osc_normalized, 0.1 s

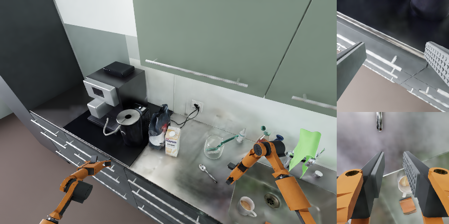R 456 -321 261, 10 7 -99, 65 -76 1, 25. L 558 381 283, 74 -1 -68, 1 -100 2, 73. Base. Camera 55 0 1098, 75 1 -66, 1 -100 0

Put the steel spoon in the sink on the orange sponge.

[0.043, 0.074, 0.021, 0.021, -0.010, -0.019, 0.27, 0.000, 0.000, 0.000, 0.000, 0.000, 0.000, -1.00, 0.000, 0.000, 0.000]
